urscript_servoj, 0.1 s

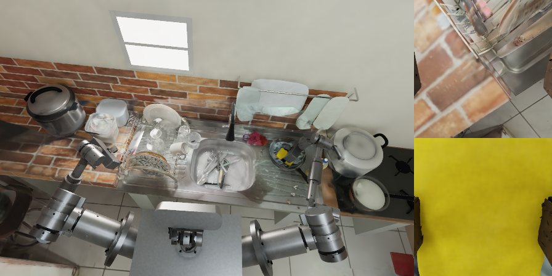R joints 122 -82 -60 -54 25 88 -71, 560 -523 27, 12 16 -98, 81 -58 0, 61. L joints 78 88 -84 -130 -22 113 7, 372 433 251, 32 -1 -95, -65 -73 -21, 78. Camera -124 -40 1328, 51 1 -86, 6 -100 3
servoj([2.1256, -1.4382, -1.0495, -0.9396, 0.4363, 1.5406, -1.2424]) # right
rq_move(57) # right
servoj([1.3613, 1.5285, -1.4739, -2.2627, -0.3836, 1.9681, 0.1304]) # left
rq_move(0) # left

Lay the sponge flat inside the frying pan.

servoj([2.1262, -1.4402, -1.0505, -0.9304, 0.4336, 1.5309, -1.2429]) # right
rq_move(74) # right
